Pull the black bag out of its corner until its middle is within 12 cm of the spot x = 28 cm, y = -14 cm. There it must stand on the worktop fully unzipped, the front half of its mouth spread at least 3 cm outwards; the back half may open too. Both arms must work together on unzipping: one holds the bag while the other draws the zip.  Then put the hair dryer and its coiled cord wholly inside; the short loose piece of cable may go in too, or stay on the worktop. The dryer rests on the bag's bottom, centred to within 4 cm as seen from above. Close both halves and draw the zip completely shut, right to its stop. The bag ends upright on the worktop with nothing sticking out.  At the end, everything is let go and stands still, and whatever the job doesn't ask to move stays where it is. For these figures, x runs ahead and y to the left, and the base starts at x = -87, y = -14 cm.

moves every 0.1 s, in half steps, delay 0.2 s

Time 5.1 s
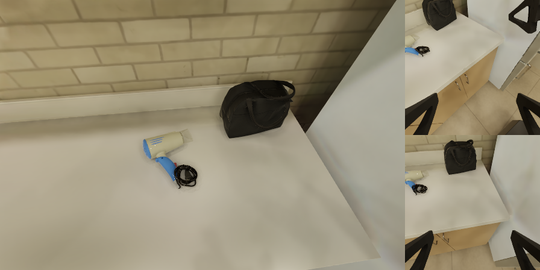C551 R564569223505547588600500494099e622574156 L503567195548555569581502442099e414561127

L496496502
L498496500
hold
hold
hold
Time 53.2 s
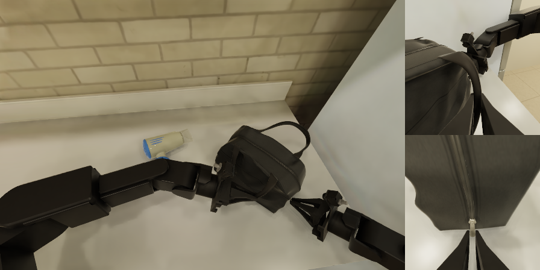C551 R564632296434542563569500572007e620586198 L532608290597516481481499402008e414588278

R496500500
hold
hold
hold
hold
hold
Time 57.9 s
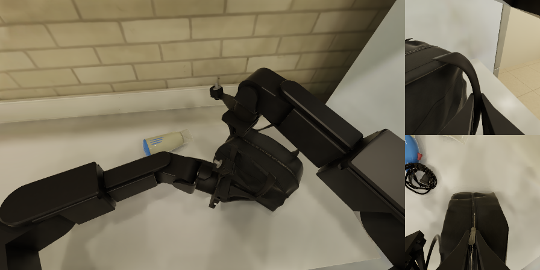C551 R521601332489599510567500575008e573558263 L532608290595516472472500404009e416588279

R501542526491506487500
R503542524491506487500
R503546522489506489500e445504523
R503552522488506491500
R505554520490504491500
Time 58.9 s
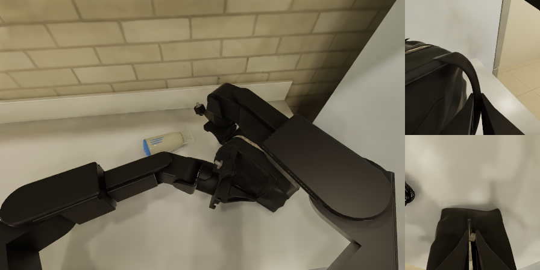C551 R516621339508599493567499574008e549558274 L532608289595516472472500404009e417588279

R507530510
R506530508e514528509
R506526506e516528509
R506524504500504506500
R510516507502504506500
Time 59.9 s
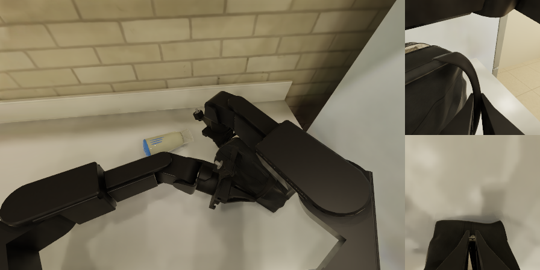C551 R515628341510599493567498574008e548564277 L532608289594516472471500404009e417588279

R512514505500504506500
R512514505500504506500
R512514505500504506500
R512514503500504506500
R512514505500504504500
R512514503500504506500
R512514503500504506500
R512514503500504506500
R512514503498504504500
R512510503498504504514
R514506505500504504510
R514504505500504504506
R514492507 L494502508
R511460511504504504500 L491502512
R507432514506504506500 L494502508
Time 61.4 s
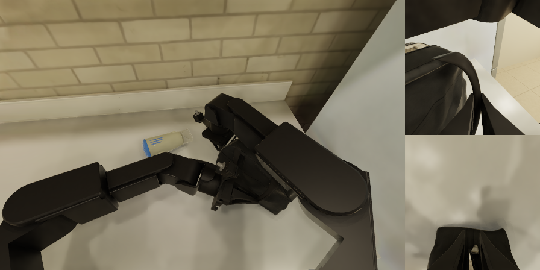C551 R515630340509599492567500574018e548564277 L533608288594516470470500405009e417588279

R507408514509506511495 L486508497
R507390514516504509495 L475516485
R513416511514504507500 L475516483
R522434495511504511500 L479520481
R527432483513504515500 L483524479
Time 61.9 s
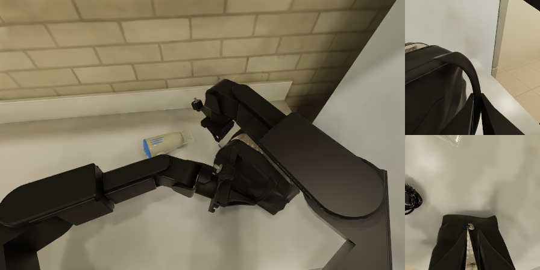C551 R513616341504600497567500574013e548557274 L531608287594516471471500404009e415588278

R533416478515504519500 L477528475
R540412466517506521500e599470443 L477532475
R541430452517504521500e609478438 L479534477
R539450442513500519500 L479534477
R541460436513500515500 L479538475
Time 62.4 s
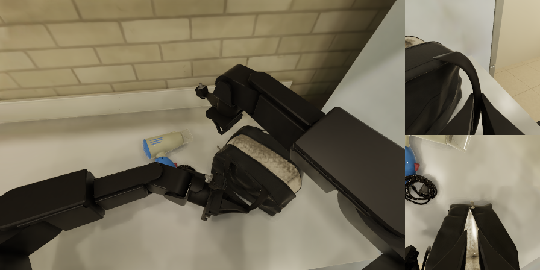C551 R514603337495600505568499573013e557550267 L527611283595516472471501404009e410590278

R540462434517500517500 L479542475
R539472436513500515500 L483542477
R549496447511502513500 L489532485
R551516455511502515500 L495522490
R558524465509502513500 L496518494
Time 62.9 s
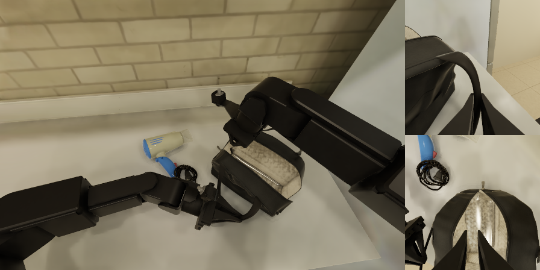C551 R521597322482597517568500574013e579547252 L523616279595516472471501404009e405594277

R563522479507504510500 L496518494
R558508509506504508500 L496518496
R558496531502504504500e524526493 L496516496
R561494549502508504500 L496514498
R563500555502510508500 L498510500
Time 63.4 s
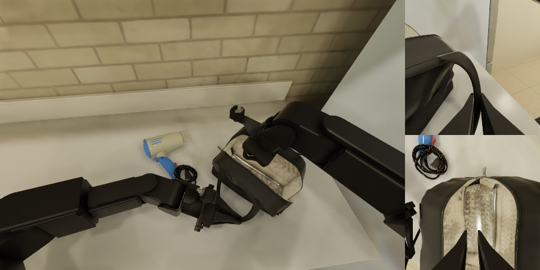C551 R530602316476595522565499576013e590553245 L523617278594516471471501404009e405595277

R561502549502510506500 L498506502
R556504543504510504500
R548506535502508504500
R537502522502508504500
R533502520502508504500
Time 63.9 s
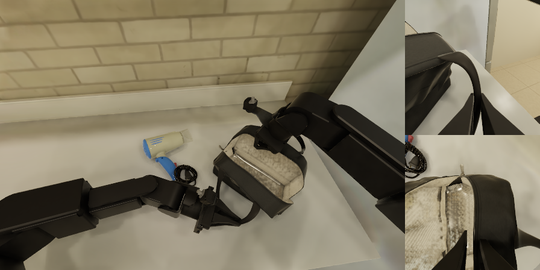C551 R539604326475594522566500575013e590556248 L523619278594516471471500404009e405596277

R529502516502506502500
R533504520502506502500
R529504518502506502500
R527502517502506502500
R525502515
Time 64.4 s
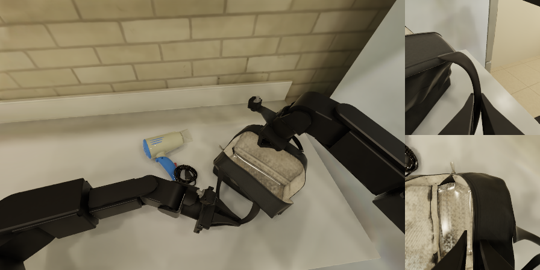C551 R542606329475594522567500574013e590558249 L523619278594516471471500404009e405596277

R525504517502506502500
R523500513502506502500
R520498509
R518494507
R518496505
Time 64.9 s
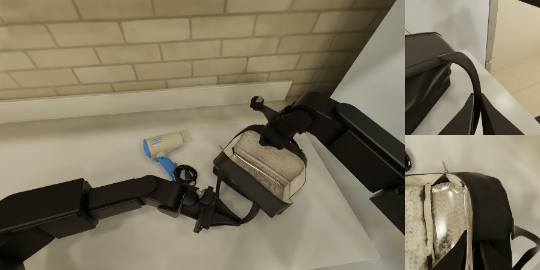C551 R544608331475594523567500574013e590559250 L522619278594516471471500404009e405596277

R516496505
R516494505
R516496505
R514496503
R508498502
R506498500
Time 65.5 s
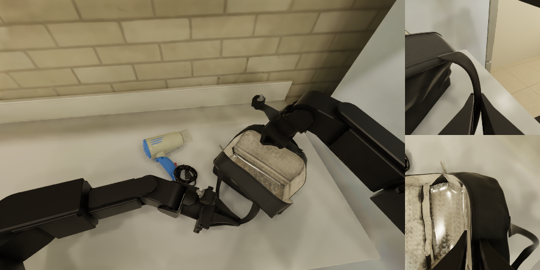C551 R545607332475594523568500574013e590559250 L522619278594516471471500404009e404596277

R506498500
R506498500
R506498500
R504500498
hold
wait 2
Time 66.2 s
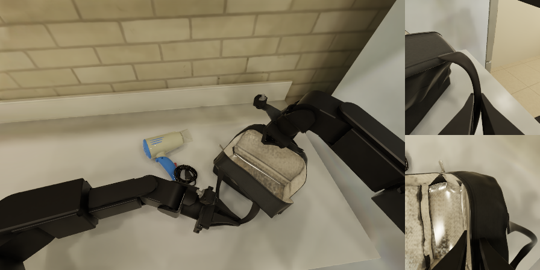C551 R546607332475594524568500573013e590559250 L522619278594516471471500404009e404596277

hold
L502500500500500500532
L502500500500500500532
L502500498500500500526
L502500498500500500507
hold
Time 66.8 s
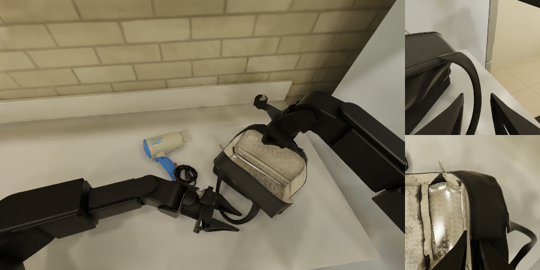C551 R546607332475594524569500573013e591559250 L522619278594516471471500404036e404596277

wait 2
R488488491 L472494506
R479472481 L443490517
R477468481 L440490527
R473456487 L441484525500494500540
R468452492 L437478517500498502540
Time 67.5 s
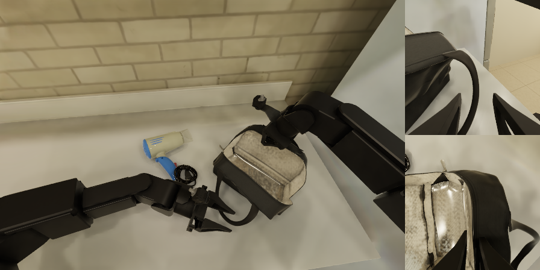C551 R545606330476594524569499572013e591558249 L517620279594517470470499405040e400595275

R464450496 L441476517504496502539
R458452498502494500540 L439472515505490510519
R454456498500492500540 L436468497503490516508
R456456498502492500540 L430464490507490516500
R460466500504486500540 L428466492505488518500
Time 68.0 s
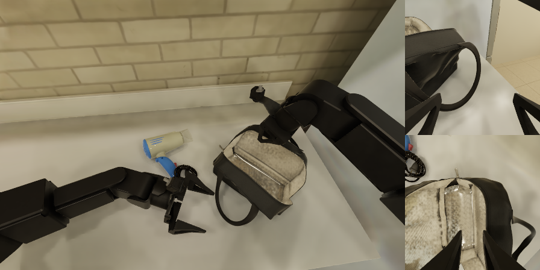C551 R540597327475594523569501573036e589554248 L503616284595521475475497403091e388591270

R458478500502480502540 L431470486503488520500
R458488500500478502526 L428468488507486520500
R470492502500488500510e473484511 L456476490503492512500
R468502502498486500500e473486515 L457480488503494512500
R466504500500478496500 L444480489503490518500
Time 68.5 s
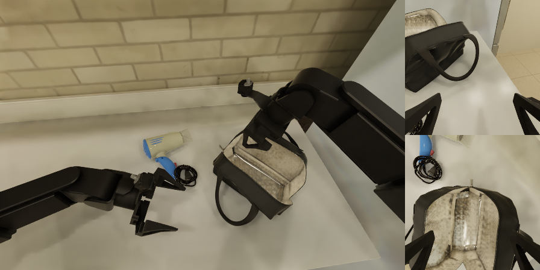C551 R532592326471594521558500581098e586552249 L486609284593536488488497401091e374578258

R458494500502476500500 L428464490505486520500
R470496502500486500500 L452472496505490512500
R468504502498486502500 L458480492503492512500
R462504500498478500500 L444482489501488518500
R456504500498476500500 L428462492505484520500
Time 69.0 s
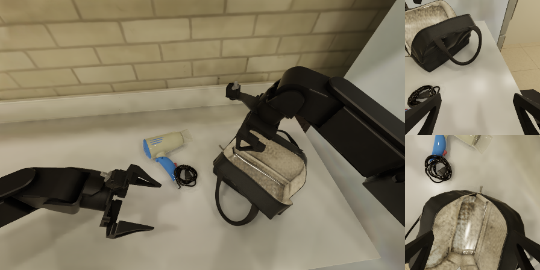C551 R527592325469594517545499589099e582551252 L473604283588548497498497400091e365570247

R468502502500486500500 L454470496505490510500
R468502502498484500500e469490516 L458478492505492510500
R464502498498478500500e463488518 L444480489503490518500
R458504502500478498500 L428464492505484520500
R472502503500486500500 L456470498505490510500
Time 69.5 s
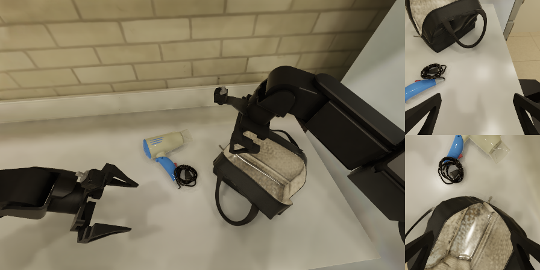C551 R520593323467594510528500596099e578551256 L460600282579561505508498400091e359565237

R472502503500486502500 L458478494503492510500
R464504500498480502500 L444480491501488518500
R454506500498476500500e453494526 L428462494505484518500
R464504504500484500500e459488516 L456472494505490510500
R464504502500482498500 L486488499
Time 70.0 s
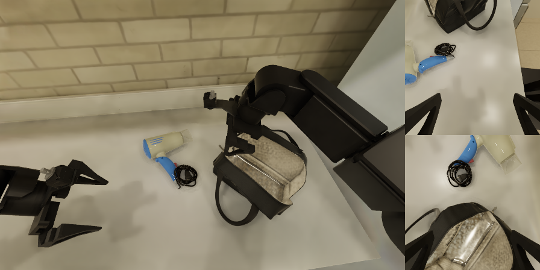C551 R515593322465594504512500599099e572551259 L446594281568572514518502402091e355562227

R456498498500470500500
R442504499500466500500
R436518499500468500500
R442540497498476500500e446508527
R450552497498486500500e461510522
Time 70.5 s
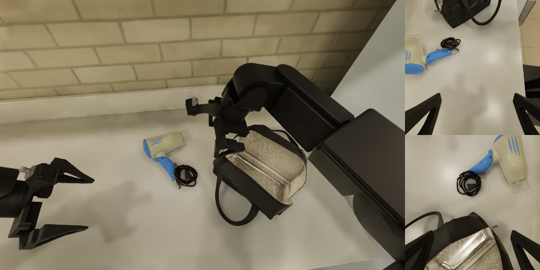C551 R507593321466594498490499599099e564550264 L442592281566573518522504402091e353561223

R470548500500492494500
R472544493
R474542493
R475538489
R478532493
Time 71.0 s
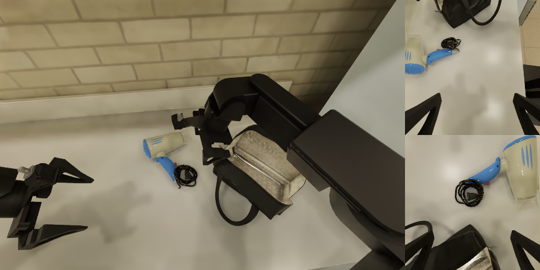C551 R498603321467594494478499598099e558553269 L442592281566573518522504402091e353561222

R480524493
R484520493
R486520493
R486520493
R488522495
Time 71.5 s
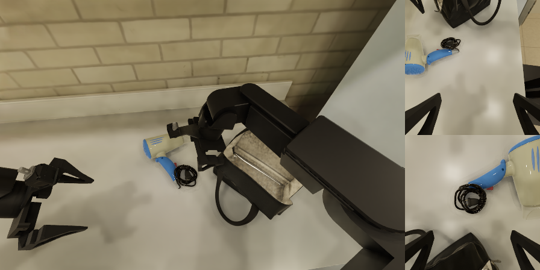C551 R495609320467594493477499597099e558557271 L442592281566573518521504402091e353561222

R488520495
R490514495
R492508496
R494504498
R494504500
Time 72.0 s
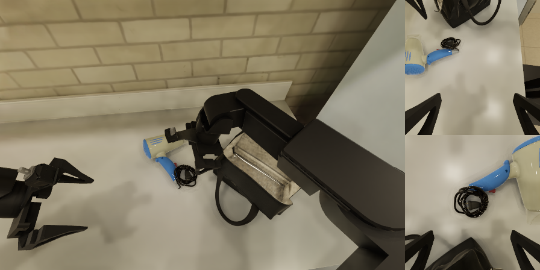C551 R494612319467594493477499597099e558558272 L442592281566573518521504402091e353561222

R496504500
R496504500
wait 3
R492530498
R486558495
R483578487496494500500
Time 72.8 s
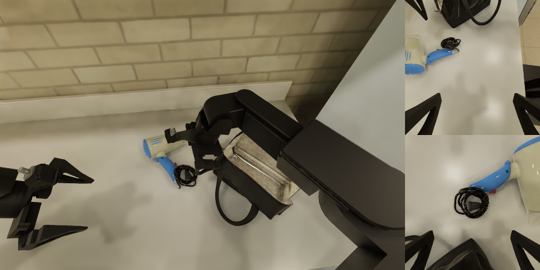C551 R493613320466594493477499597099e558560272 L442592281566573518521504402091e353561222

R483574485496494500500
R488538491
R488528491
R486530493
R490528491
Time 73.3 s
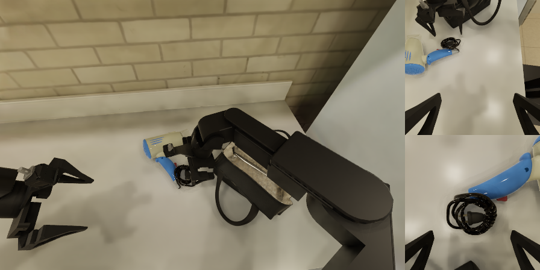C551 R490628319467594492476500597099e558568276 L442592281566573518522504402091e353561222

R491530489
R490522495
R490522495
R492518494
R492514494
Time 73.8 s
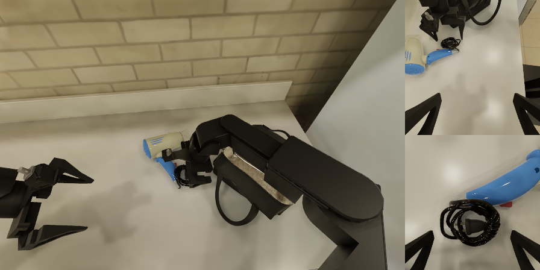C551 R488633319466594492477500597099e559572277 L442592281566573518522504402091e353561222

R490512493
R488516493
R488518493e498522506
R488518493e496520506
R486514493
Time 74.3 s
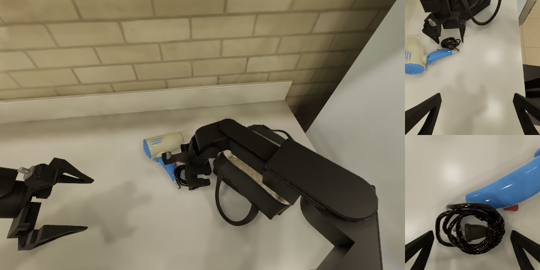C551 R488636318466594492477500597099e559574277 L442592281566573518522504402091e353561222

R492508494
R492504494
R492502494500496498495
R494502496500496498495
R494502498500498498490
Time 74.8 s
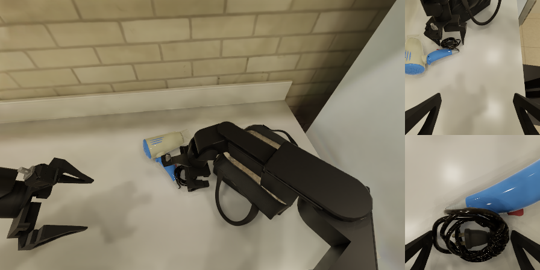C551 R487639318466594492477500597098e559576278 L442592281566573518522504402091e353561222

R496500498500498500490
R498500500500498500490
R500500500500500500490
R500500500502500500490
R500500500502500500490
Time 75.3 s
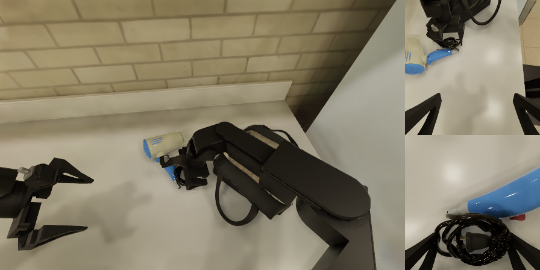C551 R486639317466594491475500597081e558576278 L442592281566573518522504402091e353561222

R502502500500500498495
R502500500500500500495
R500500502500500500495
R500500500500500500505
hold
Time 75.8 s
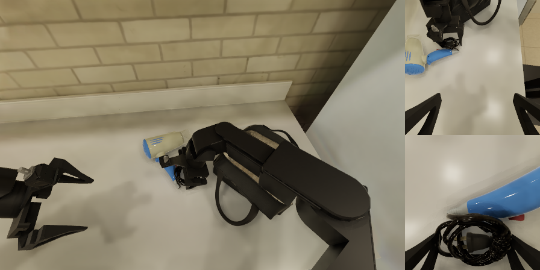C551 R486639317466594492475500597079e558576278 L442592281566573518522504402091e353561222

hold
R504470500
R506442500
R506436506
R507428510
R510428509
R510440509
R511436515504508500500
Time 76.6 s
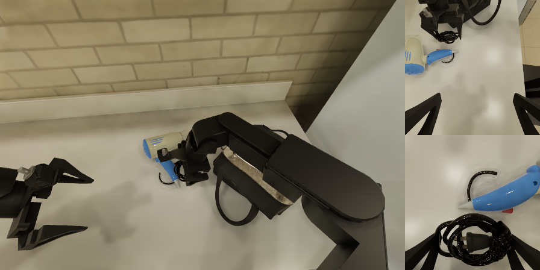C551 R487628316467594490474501597079e558569276 L442592281566573518522504402091e353561222

R517434513502512500500
R529436524504522500500 L509500528499496514500
R535440528504532500500 L515500557499490526500
R533466520502522500500 L521494549499494518500
R539474518502522500500 L519494553501494520500
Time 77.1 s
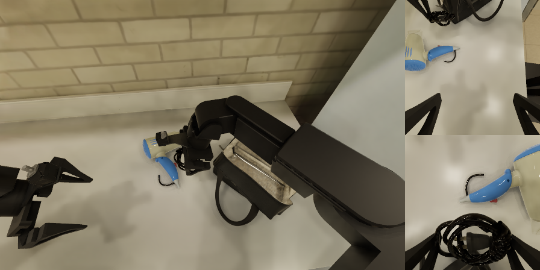C551 R488615318466594493481501598079e557561273 L441592281563576518523505403091e353561223

R543472522500534502500 L510498569500488530500
R535472516502524502500 L515494557501492520500
R535468516504522500500 L521494553501492520500
R537470520502532500500 L511498567499486528500
R531474514502522502500 L517494555501492520500
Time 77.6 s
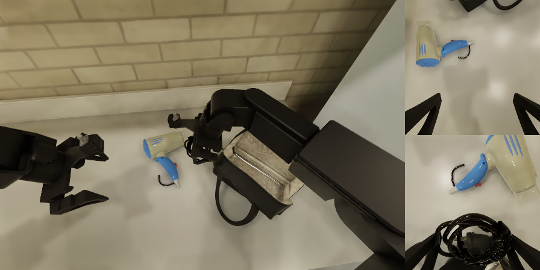C551 R495608323465594501504500600079e562556268 L447591294545587521527509404091e366551234

R535468514502522502500 L523492553501494520500
R541468520500532500500 L510496567501488528500
R535472516502522500500 L517494557501490520500
R531468514502522502500 L523494553501492520500e583460526
R539468520500534502500 L511496565501488528500e599460529
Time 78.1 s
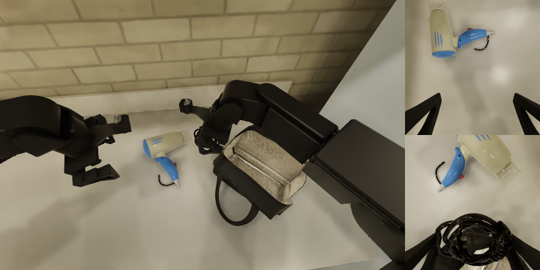C551 R502603328468594510529500596079e566552265 L449591308522595523533515407091e380544244

R535472516502524502500 L513492557503490522500
R533468514504522502500 L523494553501492518500
R541468520502532502500 L513500565499488526500
R535472514502522502500 L517502557501490518500
R538472504502518502500e527500481 L536520548499494512500e580506534
